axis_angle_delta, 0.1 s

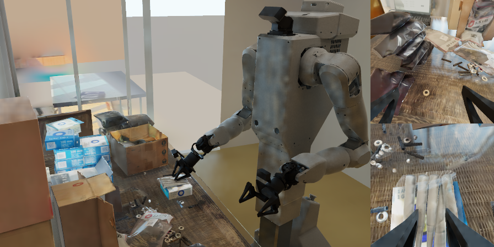R 444 -258 75, 67 -22 -71, -31 -95 0, 38. L 444 234 185, 93 -3 -36, -2 -100 3, 89. Base. Head -24 52. Camera 1202 946 867, -53 -78 -34, -83 56 0

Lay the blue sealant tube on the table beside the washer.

right position: -0.1 0.5 0.7; rotation: 0.59 -0.36 0.72 0.9; gripper: 4.1
left position: 0.0 0.0 0.0
base: 0.0 0.0 0.0
